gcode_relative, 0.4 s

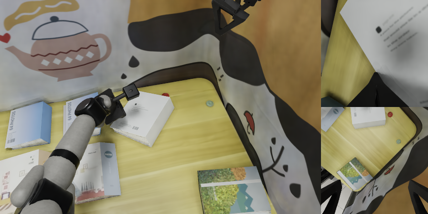R 479 -176 464, 17 17 -97, 70 -72 0, 88. L 641 81 27, 41 -34 -85, -90 -28 -32, 0. Camera 31 66 791, 61 -13 -78, -21 -98 0

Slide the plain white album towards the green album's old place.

T1 G91 G1 X0.0 Y0.0 Z0.0 A0.0 B0.0 C0.0 S89.8
T2 G91 G1 X-19.7 Y-8.1 Z0.4
